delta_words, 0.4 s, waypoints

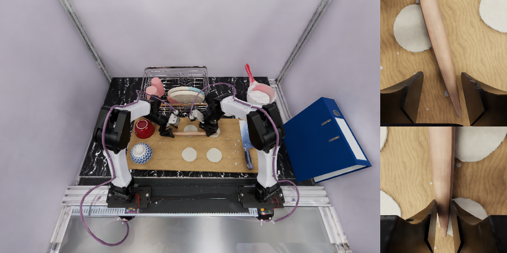R 85 817 439, -45 88 -16, 0 18 98, 20. L -95 810 446, 76 63 -17, -25 4 -97, 56. Camera 854, -1 86 51, 100 1 0

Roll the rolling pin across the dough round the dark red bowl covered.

R up 2 tipaway 0 close 9 L down 1 close 1
